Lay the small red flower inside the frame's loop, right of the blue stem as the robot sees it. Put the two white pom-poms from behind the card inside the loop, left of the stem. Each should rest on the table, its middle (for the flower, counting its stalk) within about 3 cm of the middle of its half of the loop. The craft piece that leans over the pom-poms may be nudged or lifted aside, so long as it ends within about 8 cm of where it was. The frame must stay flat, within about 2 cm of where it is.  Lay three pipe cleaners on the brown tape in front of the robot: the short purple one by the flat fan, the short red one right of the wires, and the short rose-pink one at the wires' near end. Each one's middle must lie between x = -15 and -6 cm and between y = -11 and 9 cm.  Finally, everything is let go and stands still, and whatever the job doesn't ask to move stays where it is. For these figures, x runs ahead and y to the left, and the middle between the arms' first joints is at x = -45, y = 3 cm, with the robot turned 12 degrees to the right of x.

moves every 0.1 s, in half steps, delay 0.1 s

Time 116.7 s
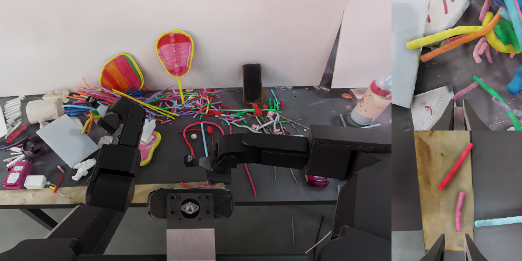C550 R506674344475597501504500600019e593608330 L407673403440577524538500593009e431647323

L496500500
L495500498
hold
hold
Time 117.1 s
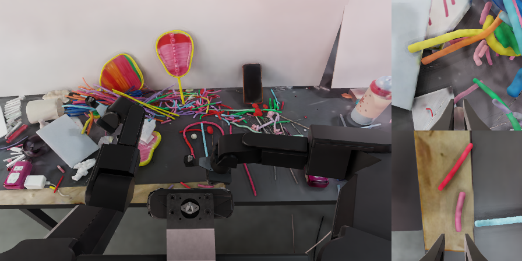C550 R506674344475597501504500600019e593608330 L406673403440576524537500593009e430647323

hold
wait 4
R500478496 L514500498499508498492
R501456493 L524498496499518498492
R500438496501498508510 L546492490500536500492
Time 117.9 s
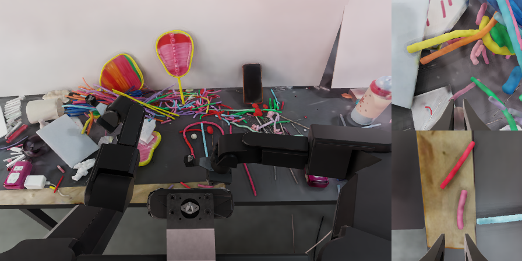C550 R507672343476597500504501600019e594607330 L408671404442577527541499591009e429647322

R502438499502498514510 L562500476497550499492
R510456502502500519524 L575494472499560498492
R510468502501500526519 L584484477501562497492e485548439
R510478502500502524523 L597480476502562495492e496540449
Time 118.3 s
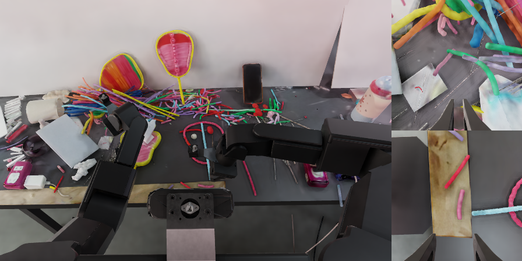C550 R507661344465594501503500600041e599603327 L421669401455578544572502569009e425655313

R510484502500502520514 L612492467498560490492
R502496495499500512507 L622502460495560494492
R500508491 L628508457494560496492
R497510488 L630514463494556496492
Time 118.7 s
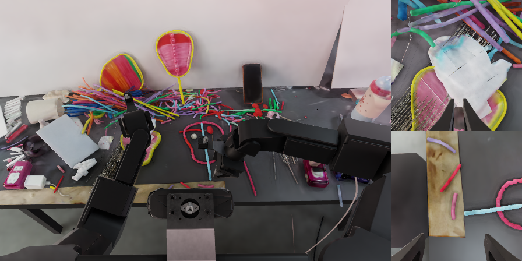C550 R509657346455589504505498600059e605602323 L444667396481580557595501531009e425660306

R498508490 L634520470492554497492
R498508490 L639526483494542496492
R498506495 L645530491496532495492
R498504496 L650536497491530495492
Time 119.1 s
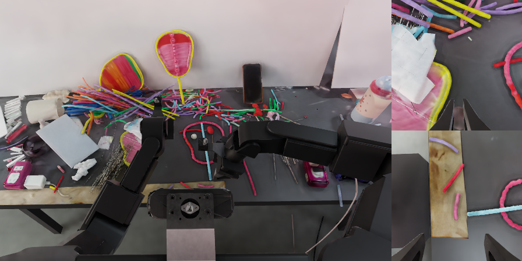C550 R509658345455589503504499600059e605602323 L467669392498581558600503499008e428661306

L633544503489526496492
L590542510494514496492
L563544504495506498492
L543554498493504499492
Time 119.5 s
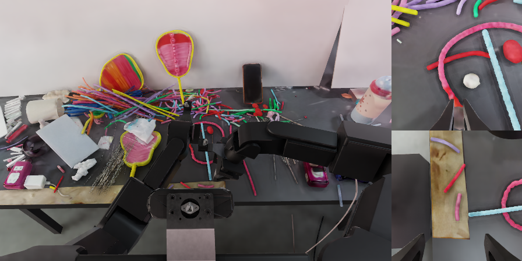C550 R509658344454589502504500600059e605603322 L488676393507582556599502485008e439661309

L537558494495502498492e512498503
L526542490494502496520e506498504
L514524492494504501520
L505510498495498498516
